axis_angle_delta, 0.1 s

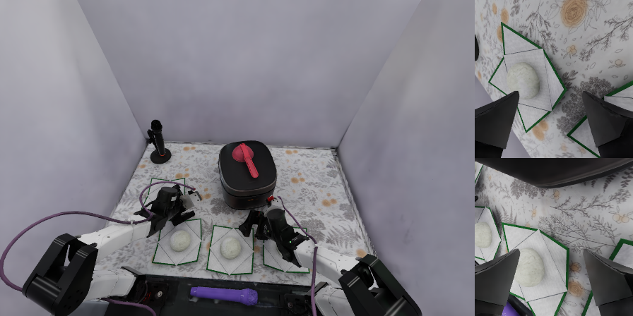R 247 -81 55, 59 55 -59, 20 -81 -55, 91. L 324 253 59, 70 -7 -71, -62 -55 -56, 92. Camera -72 -45 850, 66 4 -75, 7 -100 1

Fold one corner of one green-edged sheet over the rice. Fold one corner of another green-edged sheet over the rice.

right position: 0.5 0.9 -0.4; rotation: 0.19 -0.22 -0.96 1.3; gripper: 9.2
left position: 1.4 0.2 -0.5; rotation: -0.25 -0.54 -0.80 2.0
